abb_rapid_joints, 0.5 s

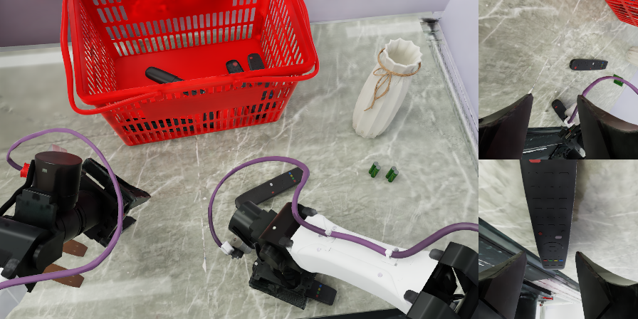R joints 51 103 64 -56 1 -15, 169 -118 37, -4 -8 -100, 91 -41 0, 56. L joints -16 66 51 -37 4 -65, 275 177 169, 58 -24 -78, 54 -59 59, 54. Camera 14 0 870, 44 0 -90, -1 -100 0
T_ROB_R: MoveAbsJ [50.8,103.4,63.9,-55.7,1.0,-14.9], vmax, fine, tool0;
T_ROB_R: g_MoveTo 56.0;
T_ROB_L: MoveAbsJ [-15.9,65.9,51.5,-37.4,4.3,-65.4], vmax, fine, tool0;
T_ROB_L: g_MoveTo 54.4;

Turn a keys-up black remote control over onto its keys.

T_ROB_R: MoveAbsJ [51.0,104.8,63.2,-52.1,1.1,-15.1], vmax, fine, tool0;
T_ROB_R: g_MoveTo 56.3;
T_ROB_L: g_MoveTo 54.2;
